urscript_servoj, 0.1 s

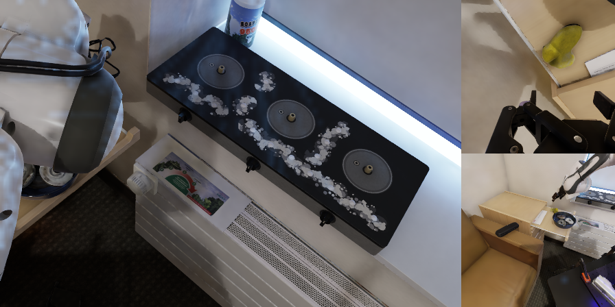R joints -23 51 19 -100 -20 173 -11, 757 -34 71, 44 11 -89, -25 97 0, 90. Camera -3 -211 885, 54 -21 -82, -10 -98 18
servoj([-0.4075, 0.8829, 0.3403, -1.7470, -0.3491, 3.0236, -0.1897])
rq_move(0)

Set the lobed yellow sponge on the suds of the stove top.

servoj([-0.3926, 0.9269, 0.3230, -1.7250, -0.3537, 3.0475, -0.1898])
